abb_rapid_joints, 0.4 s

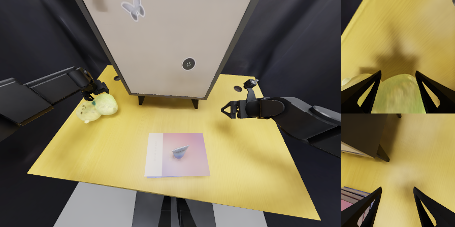R joints -26 64 50 -133 -76 -48 47, 450 -244 137, 48 27 -84, 17 -96 -21, 70. L joints 55 -52 -69 73 90 53 -57, 601 447 50, 14 10 -98, 59 -81 0, 78. Torso joints 88. Base. Camera 221 24 503, 50 0 -87, 0 -100 0
T_ROB_R: MoveAbsJ [-26.1,64.1,50.4,-133.2,-75.7,-48.1,46.8], vmax, fine, tool0;
T_ROB_R: g_MoveTo 69.9;
T_ROB_L: MoveAbsJ [54.6,-51.6,-68.9,73.1,90.3,53.4,-57.3], vmax, fine, tool0;
T_ROB_L: g_MoveTo 77.8;
Set_torso [88.0];
Set_base [0.0,0.0,0.0];

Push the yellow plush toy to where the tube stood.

T_ROB_R: g_MoveTo 70.4;
T_ROB_L: MoveAbsJ [51.0,-56.2,-68.3,84.4,91.4,56.3,-56.1], vmax, fine, tool0;
T_ROB_L: g_MoveTo 79.3;
Set_base [0.1,0.0,0.0];
